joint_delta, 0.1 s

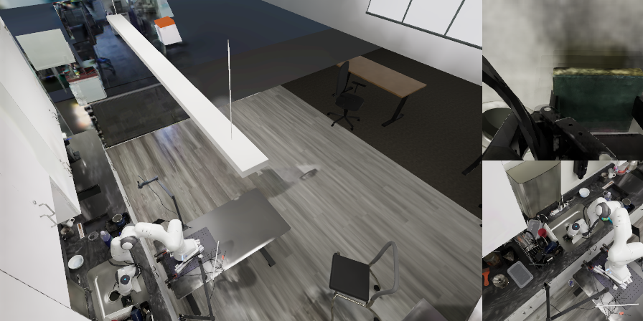R joints -28 61 22 -110 -109 166 87, 544 37 25, 27 1 -96, 0 100 1, 73. Camera 81 1093 2381, -38 -58 -72, -84 54 0

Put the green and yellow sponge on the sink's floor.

R503524498521482494511460
